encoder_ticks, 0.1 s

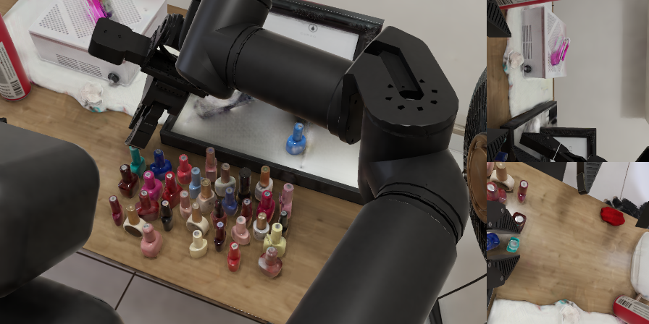R joints -90 -18 98 -87 -49 42 46, 448 111 115, -11 42 -90, 97 24 0, 28. L joints 46 12 10 -143 14 16 -4, 382 240 144, 96 -13 -25, -13 -99 0, 108. Camera -41 -225 871, 54 17 -83, 32 -95 2
1025,1847,3167,1057,1487,2521,2568,28,2575,2188,2166,419,2206,2230,2005,108

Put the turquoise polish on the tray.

1026,1854,3171,1065,1493,2510,2578,28,2575,2188,2166,419,2206,2230,2005,108
